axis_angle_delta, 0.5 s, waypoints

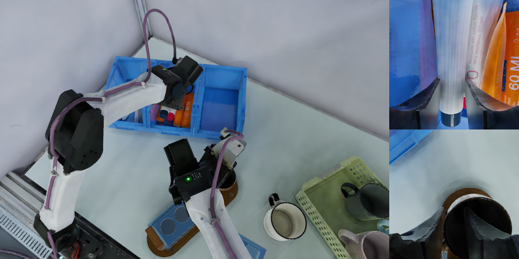R 363 30 97, 73 -20 -66, -24 -97 2, 24. L 496 300 53, 38 44 -81, 36 -88 -30, 27. Camera 149 -28 770, 38 24 -89, 52 -86 -2

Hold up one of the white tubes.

right position: -0.7 0.2 6.2; rotation: 0.91 -0.41 0.00 8.7; gripper: 2.4
left position: -0.1 -0.6 3.3; rotation: -0.10 -0.99 0.07 4.5; gripper: 0.0
